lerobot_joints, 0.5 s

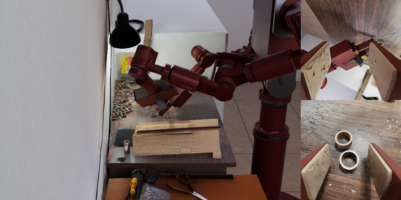R joints 108 -96 -114 -86 -6 61 11, 445 -94 23, 68 19 -71, 26 -97 0, 37. L joints 29 114 -103 -48 -29 116 -124, 428 93 143, -35 -68 -65, 91 -7 -41, 36. Camera 477 1779 890, 0 -92 -40, -100 0 0
{"right_j1.pos": 108.5, "right_j2.pos": -96.1, "right_j3.pos": -113.9, "right_j4.pos": -85.6, "right_j5.pos": -6.0, "right_j6.pos": 60.9, "right_j7.pos": 11.3, "right_grip.pos": 49, "left_j1.pos": 29.2, "left_j2.pos": 114.2, "left_j3.pos": -102.7, "left_j4.pos": -48.3, "left_j5.pos": -29.1, "left_j6.pos": 116.3, "left_j7.pos": -123.9, "left_grip.pos": 48}

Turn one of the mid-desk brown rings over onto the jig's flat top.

{"right_j1.pos": 109.1, "right_j2.pos": -95.5, "right_j3.pos": -114.8, "right_j4.pos": -84.7, "right_j5.pos": -5.7, "right_j6.pos": 60.4, "right_j7.pos": 12.2, "right_grip.pos": 42, "left_j1.pos": 29.2, "left_j2.pos": 114.2, "left_j3.pos": -102.7, "left_j4.pos": -48.3, "left_j5.pos": -29.1, "left_j6.pos": 116.3, "left_j7.pos": -123.9, "left_grip.pos": 47}
